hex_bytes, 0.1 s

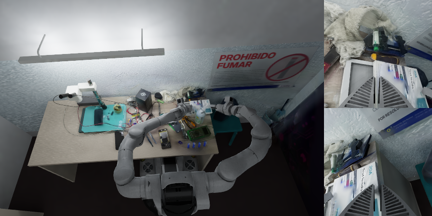R 384 1327 844, -40 71 58, 85 52 -4, 13. L 206 1326 850, 41 67 62, 85 -52 -1, 8. Camera 1367, -2 85 53, 100 2 0

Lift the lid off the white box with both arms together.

8008008007F8804815CA97FA8088028167F7801CE8
